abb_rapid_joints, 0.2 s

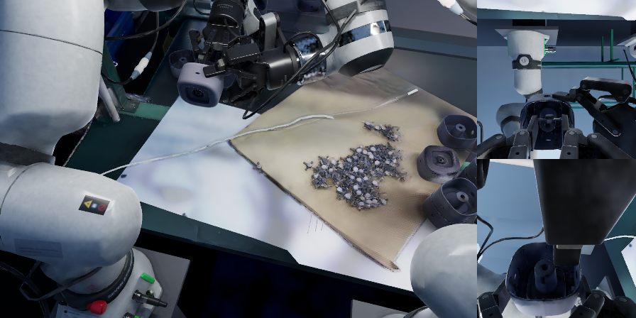R joints -27 33 55 -126 66 111 -58, 337 172 252, -50 86 -7, 15 0 -99, 79. L joints 2 50 -11 -72 -10 40 -17, 399 182 241, -99 -5 -14, 5 -100 0, 32. Camera -121 -2 725, 54 13 -83, 23 -97 0
T_ROB_R: MoveAbsJ [-26.9,33.4,55.4,-126.3,65.6,111.1,-58.5], vmax, fine, tool0;
T_ROB_R: g_MoveTo 79.3;
T_ROB_L: MoveAbsJ [1.8,49.7,-10.6,-72.2,-10.2,40.3,-17.0], vmax, fine, tool0;
T_ROB_L: g_MoveTo 31.8;

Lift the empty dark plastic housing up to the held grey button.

T_ROB_R: g_MoveTo 38.6;
T_ROB_L: MoveAbsJ [2.4,45.7,-10.7,-79.3,-9.7,43.3,-15.6], vmax, fine, tool0;
T_ROB_L: g_MoveTo 0.0;
